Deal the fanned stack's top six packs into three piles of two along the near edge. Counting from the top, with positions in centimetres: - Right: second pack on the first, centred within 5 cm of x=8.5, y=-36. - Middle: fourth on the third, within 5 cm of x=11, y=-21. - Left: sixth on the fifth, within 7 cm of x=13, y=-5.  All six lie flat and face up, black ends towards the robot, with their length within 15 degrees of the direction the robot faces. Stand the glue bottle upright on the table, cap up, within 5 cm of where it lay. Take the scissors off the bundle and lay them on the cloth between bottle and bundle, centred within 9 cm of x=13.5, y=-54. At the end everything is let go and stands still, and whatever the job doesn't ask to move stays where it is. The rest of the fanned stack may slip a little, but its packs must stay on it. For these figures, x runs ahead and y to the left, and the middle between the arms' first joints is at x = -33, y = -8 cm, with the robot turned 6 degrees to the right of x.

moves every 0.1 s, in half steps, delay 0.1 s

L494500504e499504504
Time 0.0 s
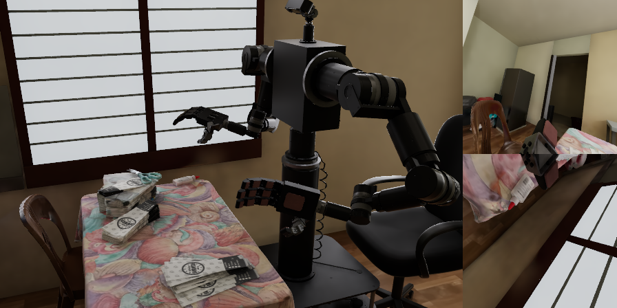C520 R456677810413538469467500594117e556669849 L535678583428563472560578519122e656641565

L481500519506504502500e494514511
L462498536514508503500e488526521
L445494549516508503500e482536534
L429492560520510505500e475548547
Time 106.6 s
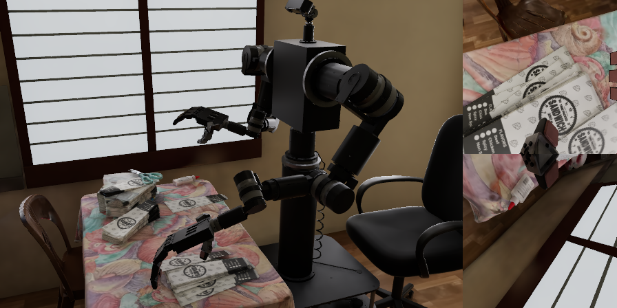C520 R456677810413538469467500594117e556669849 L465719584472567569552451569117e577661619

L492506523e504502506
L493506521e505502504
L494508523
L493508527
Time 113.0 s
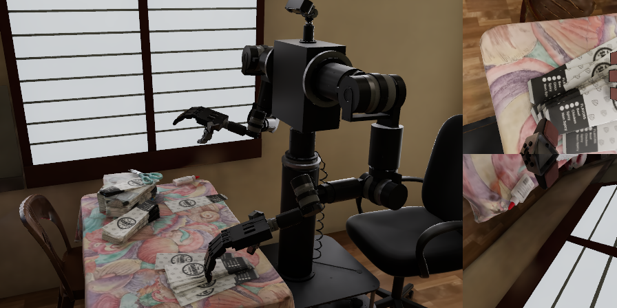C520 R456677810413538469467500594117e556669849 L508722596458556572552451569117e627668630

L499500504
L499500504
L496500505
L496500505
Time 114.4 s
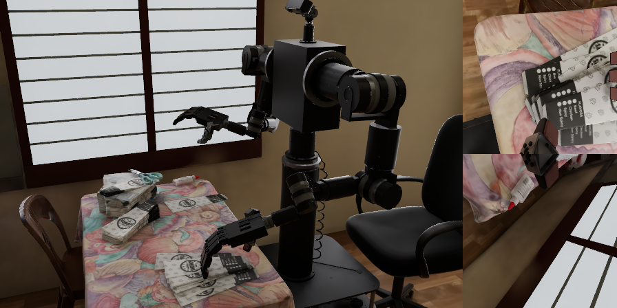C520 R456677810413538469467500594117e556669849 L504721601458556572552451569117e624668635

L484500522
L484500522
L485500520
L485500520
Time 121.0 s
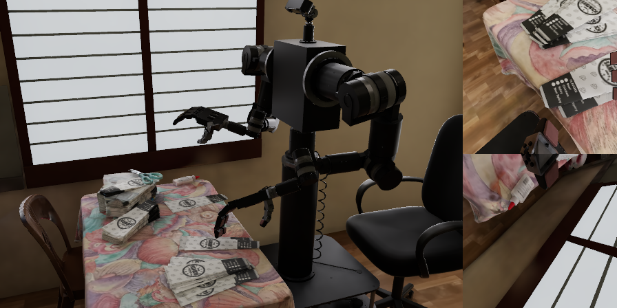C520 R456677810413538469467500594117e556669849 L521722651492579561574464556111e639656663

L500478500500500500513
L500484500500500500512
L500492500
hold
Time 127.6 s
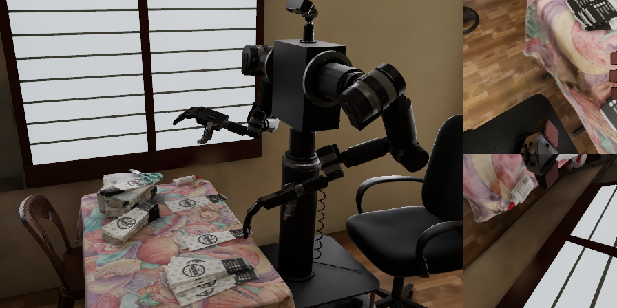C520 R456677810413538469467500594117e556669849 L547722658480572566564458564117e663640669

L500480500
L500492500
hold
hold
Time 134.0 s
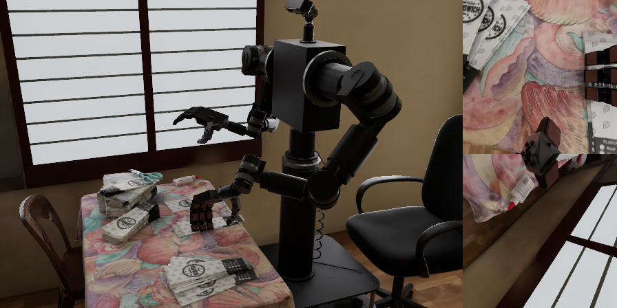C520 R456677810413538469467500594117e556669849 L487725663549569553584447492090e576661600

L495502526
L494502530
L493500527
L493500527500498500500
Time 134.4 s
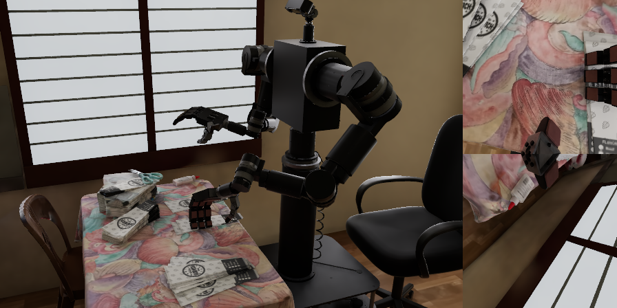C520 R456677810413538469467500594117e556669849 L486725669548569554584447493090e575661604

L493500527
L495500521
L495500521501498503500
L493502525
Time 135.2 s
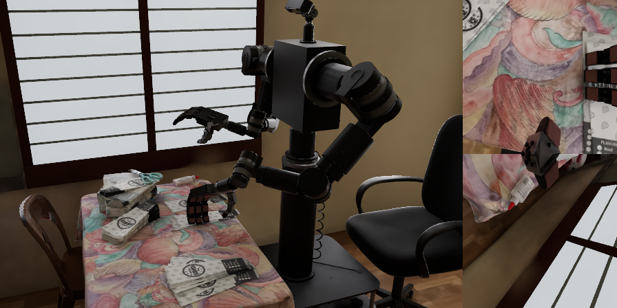C520 R456677810413538469467500594117e556669849 L482725680546569556585448495090e572661612

L497502522
L500490506
L502478494
L503476492
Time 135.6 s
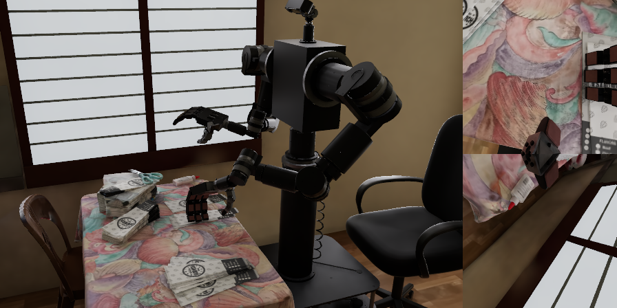C520 R456677810413538469467500594117e556669849 L482723682546569556585448495090e572661614

L506480487500500500514
L510486482500500500514
L512488479
L512488479
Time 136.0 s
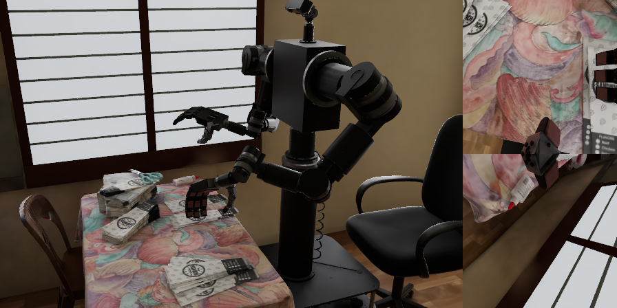C520 R456677810413538469467500594117e556669849 L484719679546569556585448495105e573661611

L512486479
L507492486
L507492486500500500513
L510488482500500500513
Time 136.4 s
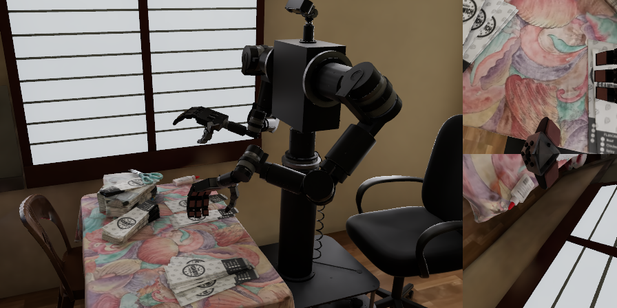C520 R456677810413538469467500594117e556669849 L486716675546569556585448495113e575662607

L512488479
L512488479
L512486479
L506492487
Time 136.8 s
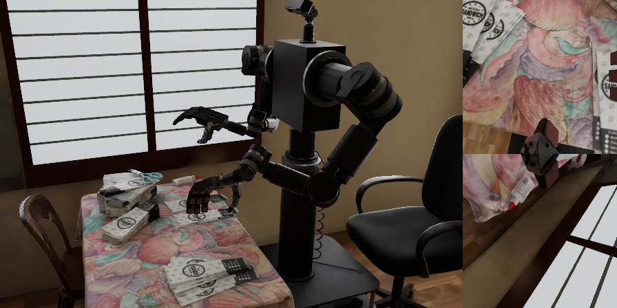C520 R456677810413538469467500594117e556669849 L488713670546569556585448495117e577662604

L501498496
hold
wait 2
L500498500502498501500e508504503
L499492502510490501500e524512510
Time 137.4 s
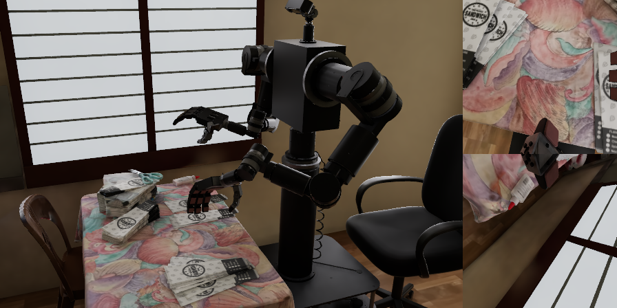C520 R456677810413538469467500594117e556669849 L489713670546569556585448495117e579663604

L497484503518480504500e545520522
L496480492521472505500e565526531
L497480472525462507500e584528540
L501484441526452505500e598526547
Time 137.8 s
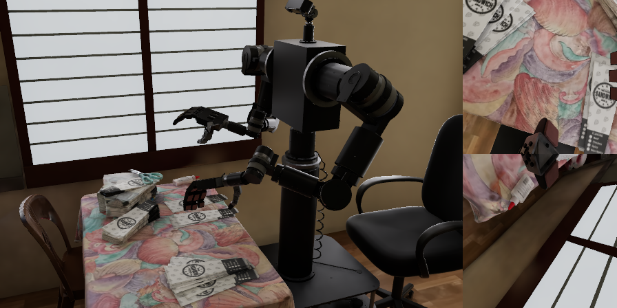C520 R456677810413538469467500594117e556669849 L487708667528560574588452505117e592667610

L511496407522448503500e604520549
L524510371518442502500e612512549
L546524342513438498500e613504547
L569534325505440498500e611496545
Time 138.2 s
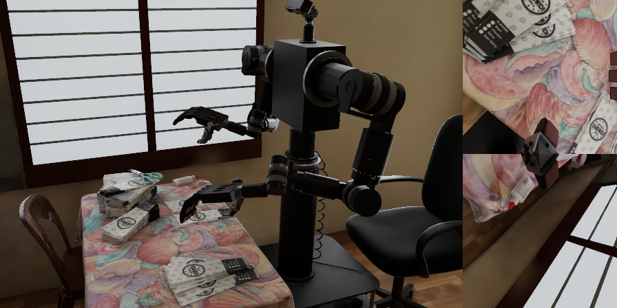C520 R456677810413538469467500594117e556669849 L490708645497550586582452531117e611670619

L587542321498444495500e603488540
L601540330494448492500e589484535
L600532352494456492500e575482528
L585526390494468494500e555484519
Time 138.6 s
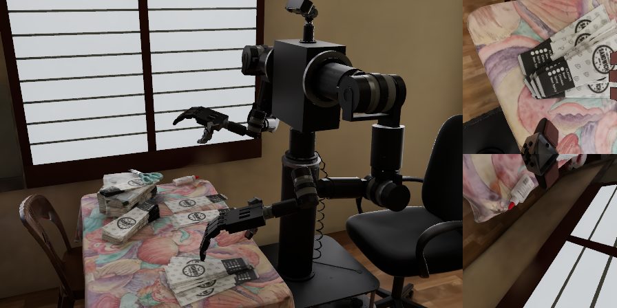C520 R456677810413538469467500594117e556669849 L508716609465552578561450561117e631668626

L554514436495482496500e532490511
L523506476499494497500e511496504
L506502494
hold
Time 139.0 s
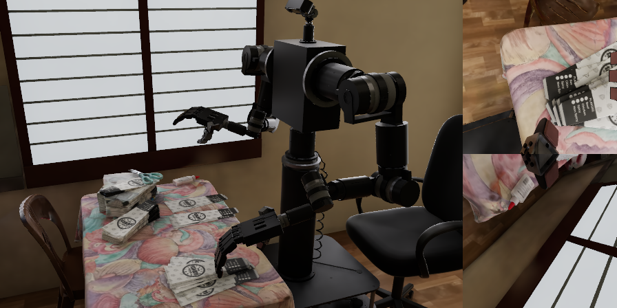C520 R456677810413538469467500594117e556669849 L517718597458555572553450569117e638666629

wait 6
L501508498
L501516498
L502516501498500499500
L500510500
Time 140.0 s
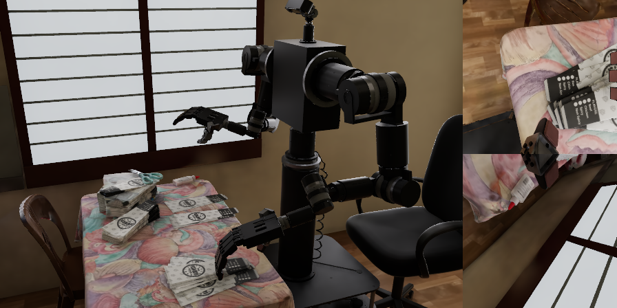C520 R456677810413538469467500594117e556669849 L517720597458555572552450569117e638666628

L499508504
L496508505
L494504506
L493500508
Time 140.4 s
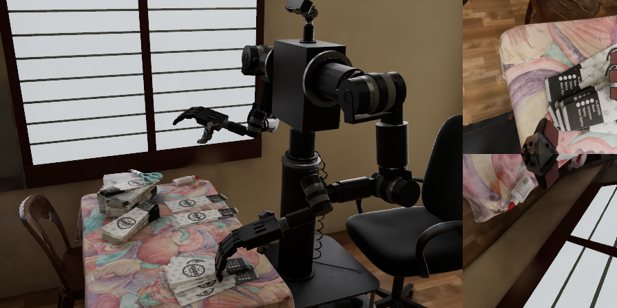C520 R456677810413538469467500594117e556669849 L517722597458556571552451570117e638666628

L493500508
L493500508
L495498507
L495500507
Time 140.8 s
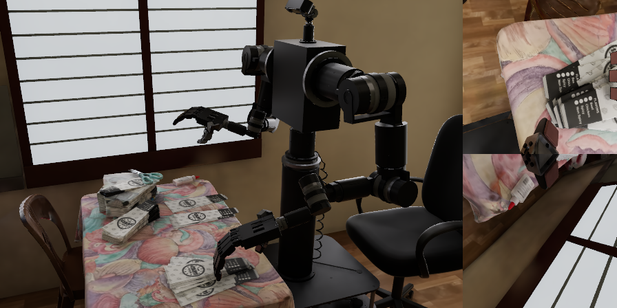C520 R456677810413538469467500594117e556669849 L516722599458556571552451570117e636666630

L496500505
L496500505
L496500505
L496500505
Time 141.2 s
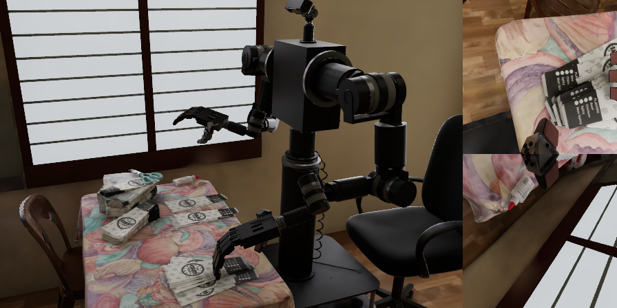C520 R456677810413538469467500594117e556669849 L515722600458556571552451570117e636667631

L496498505
L497498503
L495500502
L494500504
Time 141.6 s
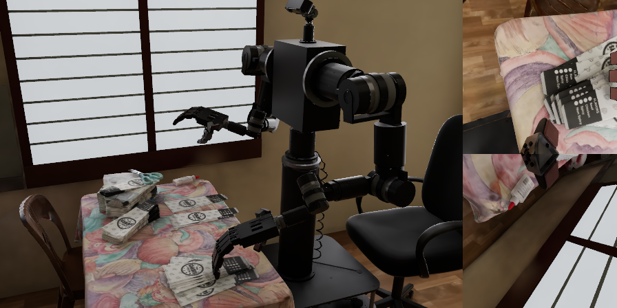C520 R456677810413538469467500594117e556669849 L514722601458556571552451570117e635667632

L496500505
L497500503
L497500503
L496500505
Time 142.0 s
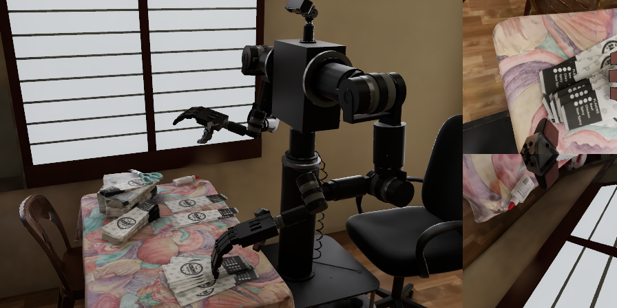C520 R456677810413538469467500594117e556669849 L514722601458556571552451570117e634667633

L497500503
hold
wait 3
L495500509
L488500517
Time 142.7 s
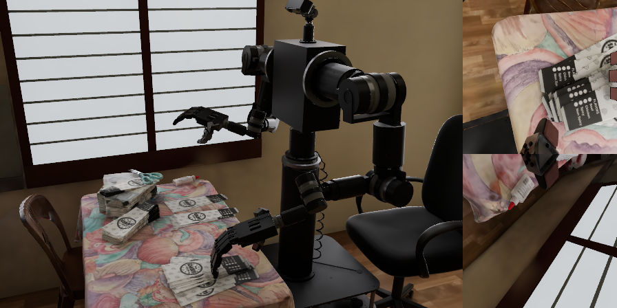C520 R456677810413538469467500594117e556669849 L513722602458556571552451570117e634667633

L484500522
L482500521
L481498523
L481498523
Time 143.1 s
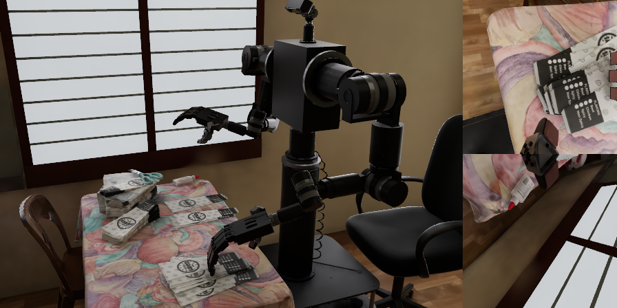C520 R456677810413538469467500594117e556669849 L509722607458556571552451570117e630667638

L481500523
L485500520
L484500522
L482500521
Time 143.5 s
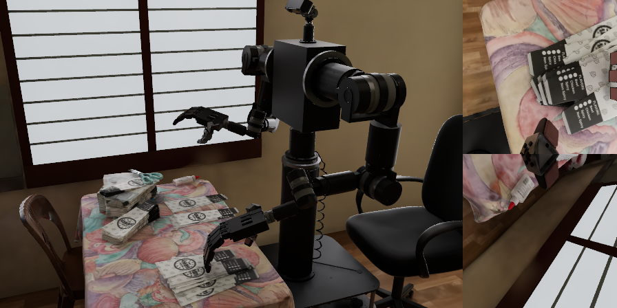C520 R456677810413538469467500594117e556669849 L506722611458556571552451570117e627666642

L482500521
L485500520
L487500519
L488500515
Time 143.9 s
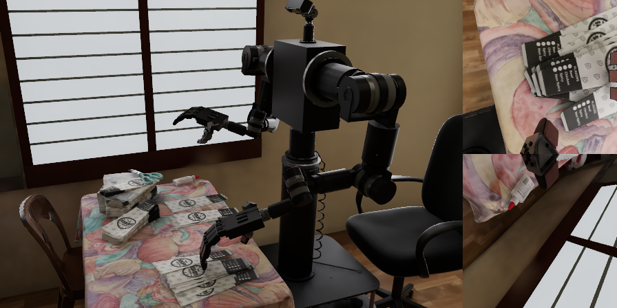C520 R456677810413538469467500594117e556669849 L502722616458556571552451570117e624666646

L489500513
L494488506
L497474501
L499472502
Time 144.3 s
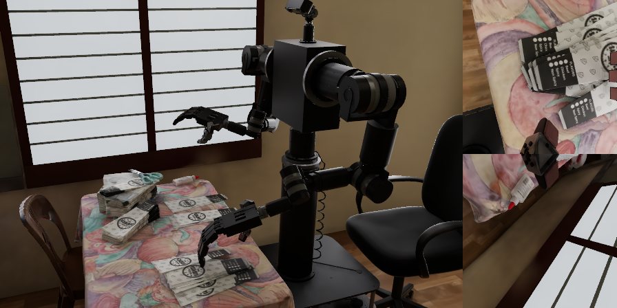C520 R456677810413538469467500594117e556669849 L501721617458556571552451569117e622665648

L499472502
L500472500
L500480500
L498492499
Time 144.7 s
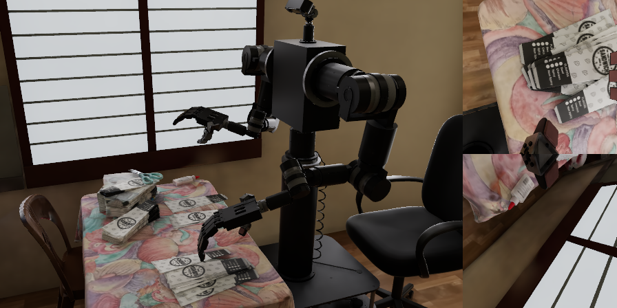C520 R456677810413538469467500594117e556669849 L501714618458556571552451570117e620664651

hold
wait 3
L492504493498502499500e490504492
L466514471495504496500e459512467
L434518441494508494500e420518437
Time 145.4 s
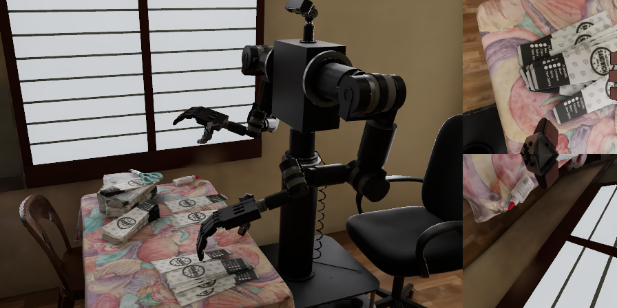C520 R456677810413538469467500594117e556669849 L498716615460558571552451569117e614665646

L410512412493510491500e388516413
L396498390491508490500e372504399
L396482379491506490500e371488396
L406468385493504491500e380474406
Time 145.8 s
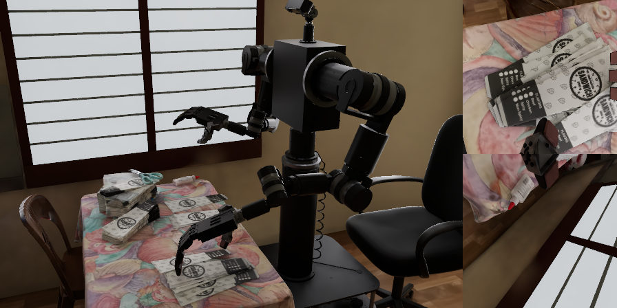C520 R456677810413538469467500594117e556669849 L478717594470565570553450569117e593666630

L427462405496502494500e407470426
L457470441e446478454
L483486477e481492483
L497498497
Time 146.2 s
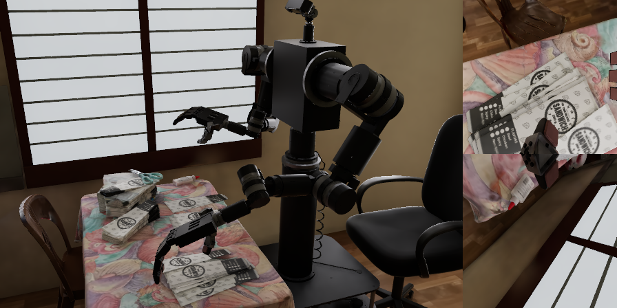C520 R456677810413538469467500594117e556669849 L468712581472567569553450569117e579662618

hold
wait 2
L500512500
L500524500
L500528500
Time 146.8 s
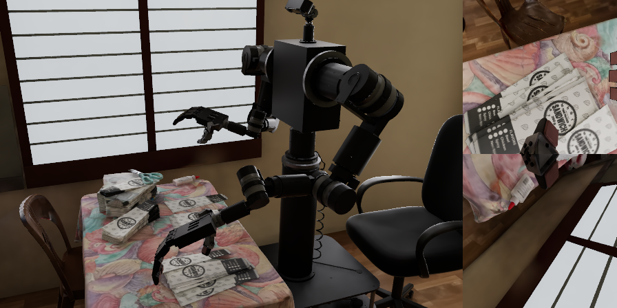C520 R456677810413538469467500594117e556669849 L468713581472567569553451569117e578662617

L500526500
L498520506
L497516509
L493512519
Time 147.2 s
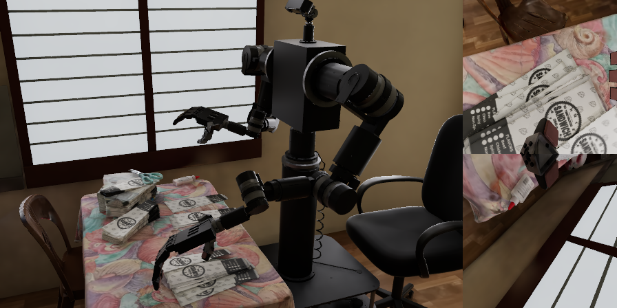C520 R456677810413538469467500594117e556669849 L467718581472567569553451569117e579662617

L492508525
L491508526
L491508526
L494504517
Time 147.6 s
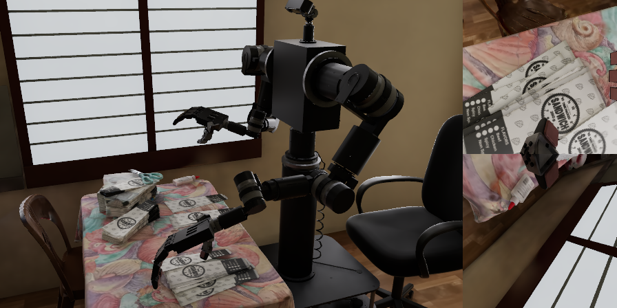C520 R456677810413538469467500594117e556669849 L466720586472567569552451569117e578662620

L494504517
L492506523
L490506528
L491506526
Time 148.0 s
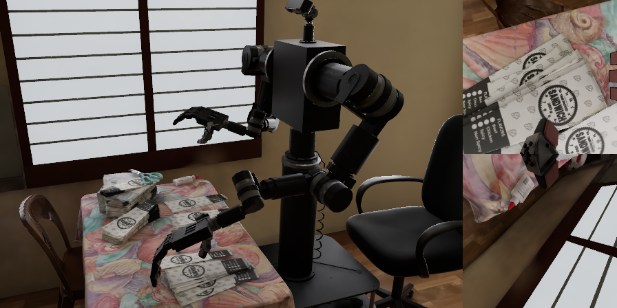C520 R456677810413538469467500594117e556669849 L464722590472567569552451569117e577661623

L493504519e501502503
L493504519
L493504521
L491502526
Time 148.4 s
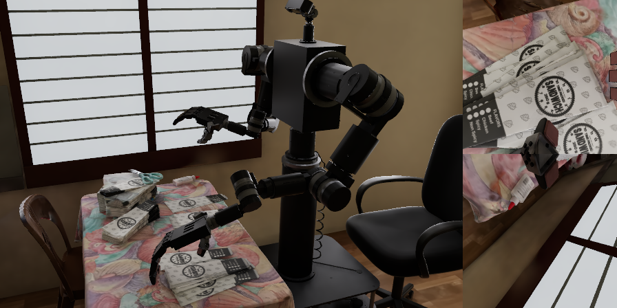C520 R456677810413538469467500594117e556669849 L463723595472567569552451569117e577661625

L491502526
L491502526
L493500519
L498488506
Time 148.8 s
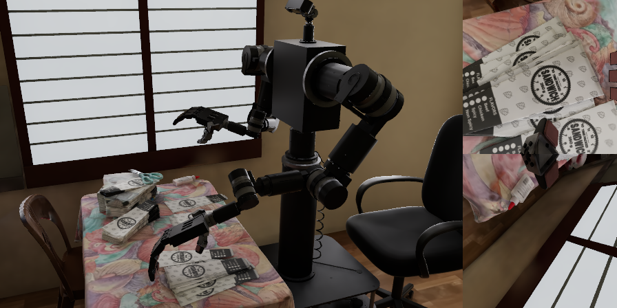C520 R456677810413538469467500594117e556669849 L461723601472567569553450569117e576661629

L501476498
L501472498
L501472498
L501472498
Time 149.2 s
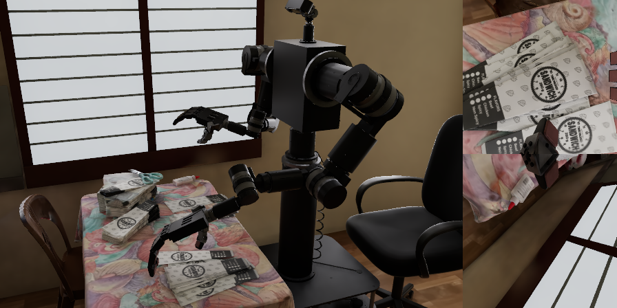C520 R456677810413538469467500594117e556669849 L461718600472567569553450569117e575660630

L499472497
L499472497
L501478498
L500490500
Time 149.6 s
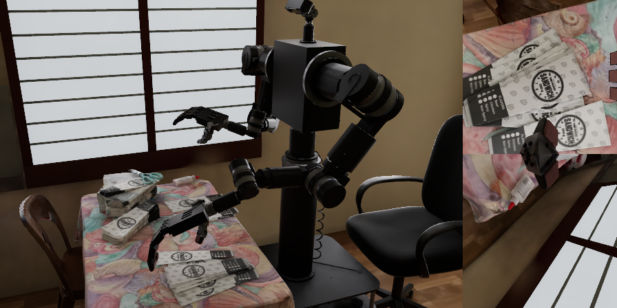C520 R456677810413538469467500594117e556669849 L461712600472567569553450569117e575660631

Le505504491
Le505504491
hold
hold
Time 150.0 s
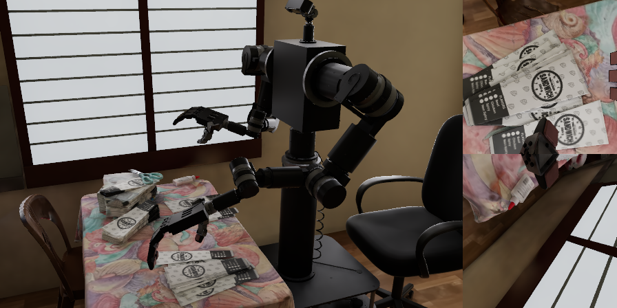C520 R456677810413538469467500594117e556669849 L461712600472567569553451569117e575660630

hold
hold
hold
L512506496e511506499
L540520488503496503500e542518500
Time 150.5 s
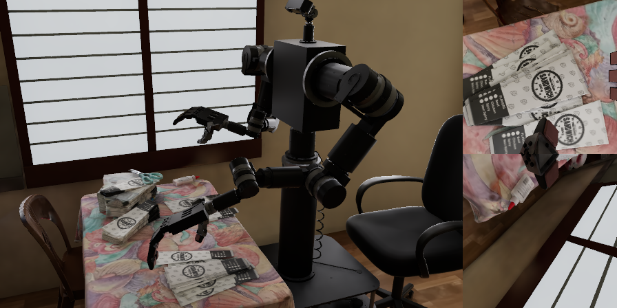C520 R456677810413538469467500594117e556669849 L462712600472567569553451569117e579662630

L579532481509490505500e583532499
L613538473510490508500e615538497
L636532473507490509500e640534498
L646520481508492507500e652524500
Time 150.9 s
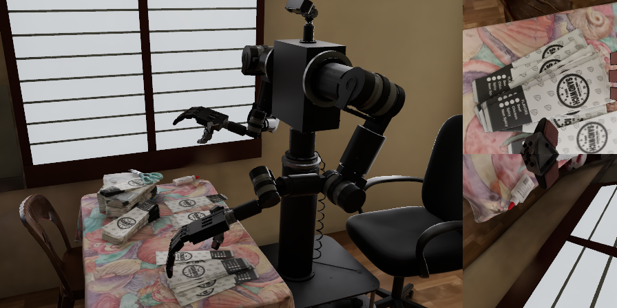C520 R456677810413538469467500594117e556669849 L480717595464561571551450570117e595666630

L642506488504496508500e651510499
L622492496502496507500e633498501
L598488504502498505500e608490501
L559492506e564492499
